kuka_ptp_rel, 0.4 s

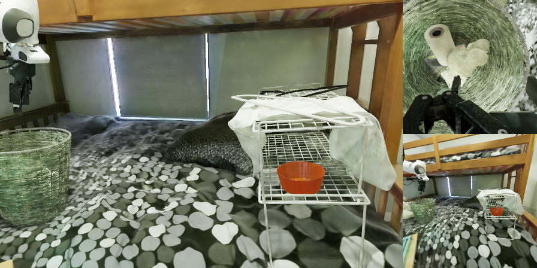R joints 43 5 23 -113 16 126 74, 203 578 380, -19 24 -95, 31 94 17, 80. Camera 208 -476 541, 52 80 -30, 83 -55 -5

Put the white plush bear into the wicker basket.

PTP_REL {A1 0.12, A2 -0.07, A3 -0.18, A4 -0.02, A5 0.04, A6 -0.04, A7 -0.04}
GRIP(79.7)
